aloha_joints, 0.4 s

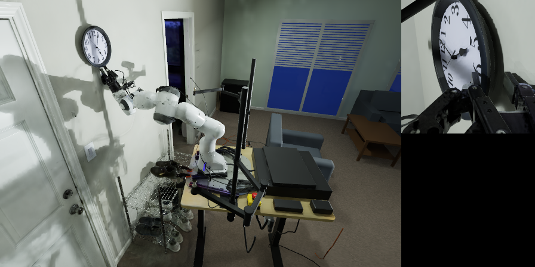R joints -129 -49 103 -106 -142 95 120, 724 -144 693, 46 -9 88, 87 -18 -47, 34. Camera -85 1192 1012, 9 -86 -50, -99 -11 1
[-2.243, -0.856, 1.791, -1.846, -2.471, 1.662, 2.094, 0.39]

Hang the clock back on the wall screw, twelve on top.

[-2.129, -0.852, 1.765, -2.031, -2.439, 1.543, 2.123, 0.39]
